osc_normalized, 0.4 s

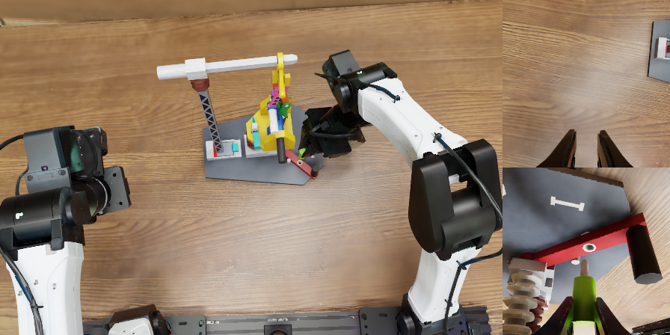R 349 -66 77, -13 48 -87, -96 -28 -2, 15. L 245 282 230, 42 4 -91, 15 -99 3, 16. Camera 34 27 900, 33 2 -94, -4 -100 -4

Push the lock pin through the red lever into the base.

[0.003, 0.002, 0.003, 0.003, -0.004, 0.001, 1.00, 0.000, 0.000, 0.000, -0.001, -0.006, -0.001, 0.68]
